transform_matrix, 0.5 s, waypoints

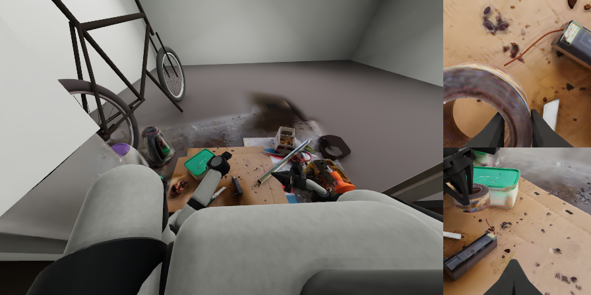R 388 -191 166, 58 79 -21, 81 -59 0, 0. L 448 70 87, 20 -22 -95, -69 -72 2, 19. Base. Camera 62 58 696, 70 0 -71, -3 -100 -3
right matrix: 0.127 0.806 0.579 0.388 0.171 -0.592 0.787 -0.191 0.977 -0.001 -0.213 0.166; gripper: 0.000
left matrix: 0.694 -0.692 0.199 0.448 -0.656 -0.721 -0.223 0.070 0.297 0.024 -0.954 0.087; gripper: 0.019
base: 0.000 0.000 0.000

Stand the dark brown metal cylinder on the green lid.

right matrix: 0.126 0.806 0.578 0.388 0.170 -0.591 0.788 -0.190 0.977 -0.002 -0.212 0.166
left matrix: 0.691 -0.692 0.209 0.452 -0.658 -0.722 -0.214 0.073 0.299 0.011 -0.954 0.115; gripper: 0.000
base: 0.000 0.000 0.001
